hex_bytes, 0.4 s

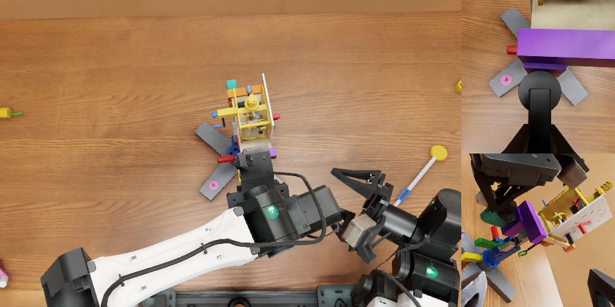R 177 673 172, -85 10 51, 24 -80 55, 77. L 42 710 183, -11 83 55, 98 -1 20, 14. Camera 913, 0 94 34, 100 0 0

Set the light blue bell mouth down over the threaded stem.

6108FD77C7AE5B491131B7F87FA7FE8067F1804BEF
